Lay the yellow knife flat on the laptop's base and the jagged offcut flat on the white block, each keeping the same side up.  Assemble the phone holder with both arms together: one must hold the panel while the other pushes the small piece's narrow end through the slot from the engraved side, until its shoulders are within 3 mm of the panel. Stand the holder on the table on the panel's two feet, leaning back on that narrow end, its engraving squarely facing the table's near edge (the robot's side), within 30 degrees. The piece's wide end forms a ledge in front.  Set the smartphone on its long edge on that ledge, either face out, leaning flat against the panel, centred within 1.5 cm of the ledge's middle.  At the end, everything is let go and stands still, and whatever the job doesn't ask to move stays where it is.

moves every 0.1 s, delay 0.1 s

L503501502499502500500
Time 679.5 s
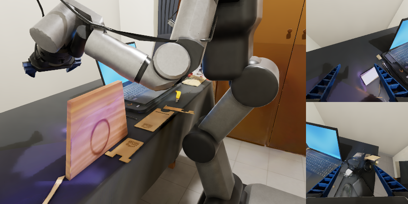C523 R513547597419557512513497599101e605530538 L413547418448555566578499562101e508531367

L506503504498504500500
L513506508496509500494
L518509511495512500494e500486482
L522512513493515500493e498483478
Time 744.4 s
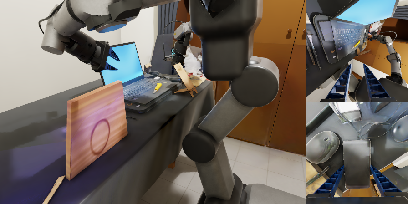C523 R537602605485599492454500589078e576496563 L462551466550553569519416551035e472493379

R499501499500500500488
R500497498
R501493498
R502485498500499501490
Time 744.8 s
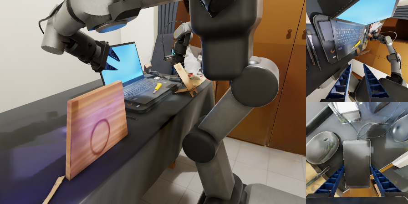C523 R537602604485599492454501589078e577493564 L462551466550553569519416551035e472493379

R502478502502500502490
R505473502504500505490
R506472501506499508490
R510473501509499512490
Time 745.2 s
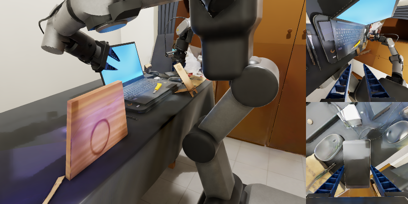C523 R539593604478598497454492588078e587483566 L462551466550553569519416551035e472493379

R511475499511499514490
R515477497511499514490
R515478498511499514490
R514481498510500514490
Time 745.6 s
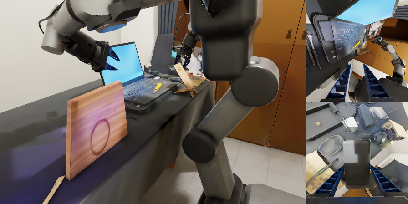C523 R541583604457590512456468584078e603472565 L462551466550553569519416551035e472493379

R512488500506501508490
R510493499503501506490
R507492501504500506490
R509494502504501504490
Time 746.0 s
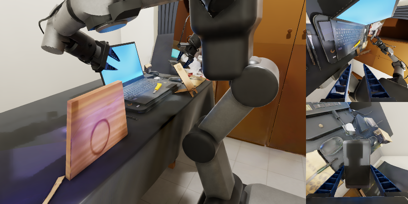C523 R543578603446582518460456581078e612468563 L462551466550553569519416551035e472493379

R508498496503501503490
R507497494503500504490
R510495498503500504490
R516490497506500507490e540515479
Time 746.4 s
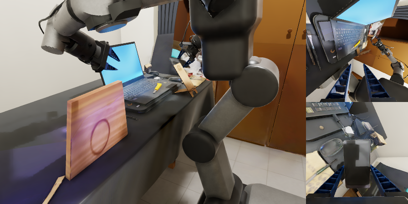C523 R544576602442578522462450578078e619470559 L462551466550553569519416551035e472493379

R514491498505500506490
R517490486506498507490e539514473
R516488477508495507490
R513492478505496506490
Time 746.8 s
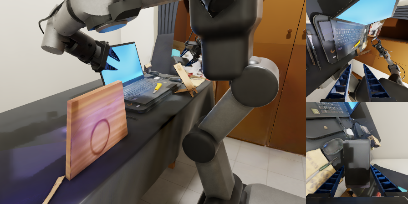C523 R549572595433570525463439571078e632475551 L462551466550553569519416551035e472493379

R511494478504496504490
R510493472505494504490
R512494466504493504490
R509496479503496502490
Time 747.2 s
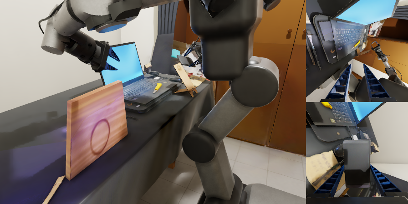C523 R554570584428565524461433563078e643479539 L462551466550553569519416551035e472493379

R509495479503496502490
R510493473505493503490
R513495467505493504490
R509496479503496503490
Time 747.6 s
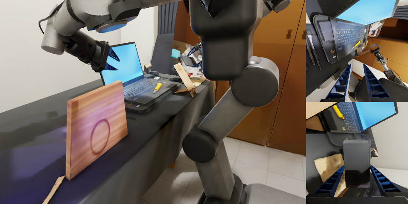C523 R557568573423561521458428555078e650480529 L462551466550553569519416551035e472493379

R508496479503496503490
R509495472505493503490
R511496466505493503490
R508498479503497502490
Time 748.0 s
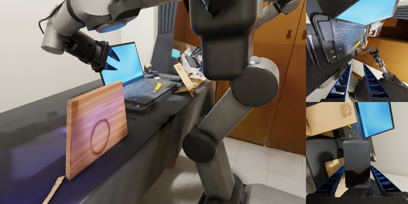C523 R560567562419556517456423547078e654483517 L462551466550553569519416551035e472493379

R504501478503498501490e505507474
R502503470504496501490
R501503465504496501490
R497508467504498499490
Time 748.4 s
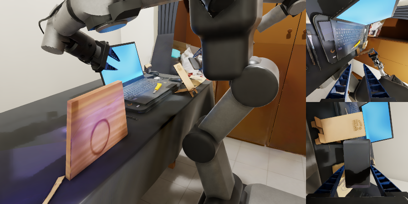C523 R561568551418555517455420540078e656485507 L462551466550553569519416551035e472493379

R493511467503499499490
R490512465503499499490
R494508479
R492508479501500499490
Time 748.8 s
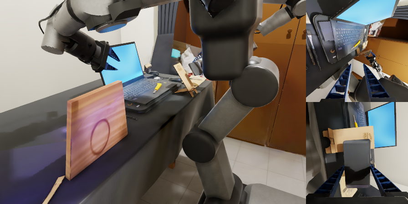C523 R559572539419556518453420536078e656488499 L462551466550553569519416551035e472493379

R489512475503500498490
R486513468503500499490e496515481
R490509478
R492507482501500499490
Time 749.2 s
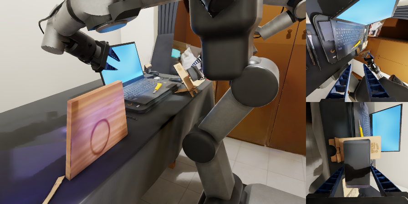C523 R555577529421557521451419533078e656491494 L462551466550553569519416551035e472493379

R493508484502499499490
R492507482501499500490
R495506487501500499490
R496506490
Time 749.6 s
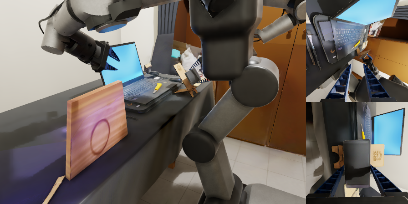C523 R553579523422558522449420531078e655494490 L462551466550553569519416551035e472493379

R496504491501500500490
R496503493
R498504493
R498504494501499499490
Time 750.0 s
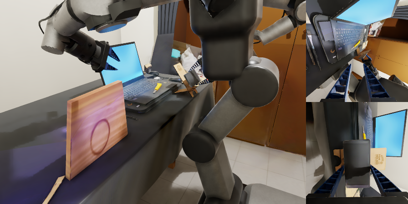C523 R552580521422558523449419530078e654496488 L462551466550553569519416551035e472493379

R498504494
R498503494
R499502496
R500502498
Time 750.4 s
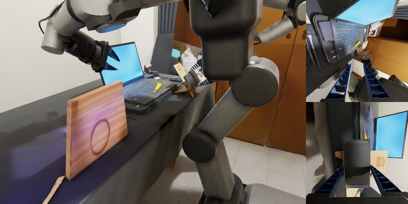C523 R551581519422559523448420529078e654496487 L462551466550553569519416551035e472493379

hold
hold
hold
R498503501
R496505503
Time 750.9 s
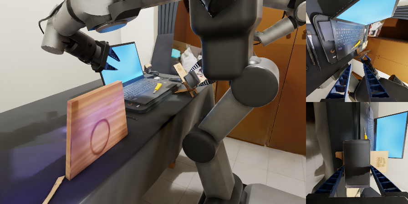C523 R551582519422559523448420529078e653497487 L462551466550553569519416551035e472493379

R493508505501501500490
R491511507
R491510506
R493508504
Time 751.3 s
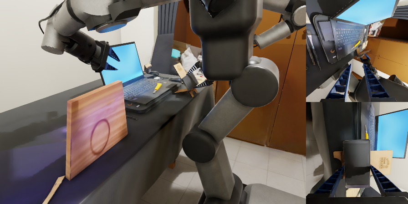C523 R548585522423558525448419529078e652501490 L462551466550553569519416551035e472493379

R496505502
R499503501
R500502500499500500514
R500501500499500500513
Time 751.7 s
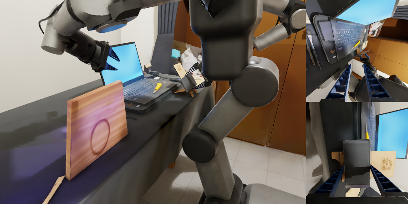C523 R547586522422558525449419529080e651504491 L462551466550553569519416551035e472493379

R501501500500500500509
hold
hold
hold
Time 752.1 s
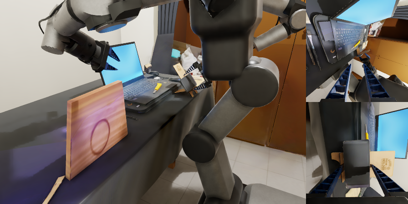C523 R547586522422558524449419529090e651504491 L462551466550553569519416551035e472493379

R502500500
R503499499
R507495497
R511491496
